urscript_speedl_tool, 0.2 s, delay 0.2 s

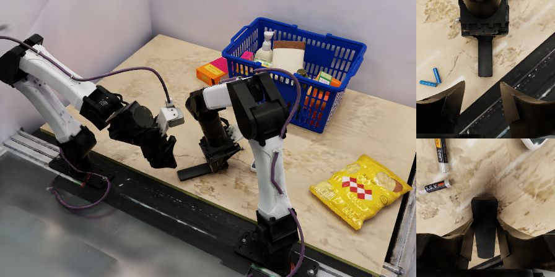R 20 934 901, 27 96 9, 36 -1 -93, 38. L -102 852 859, 75 59 30, 36 2 -93, 60. Camera 950, 0 68 74, 100 0 0

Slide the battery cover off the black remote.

speedl(in_tool([0.000, -0.002, 0.001, 0.00, 0.00, 0.00]), a=5) # right
rq_move(255) # right
speedl(in_tool([-0.004, 0.002, 0.002, 0.00, 0.00, 0.00]), a=5) # left
rq_move(82) # left
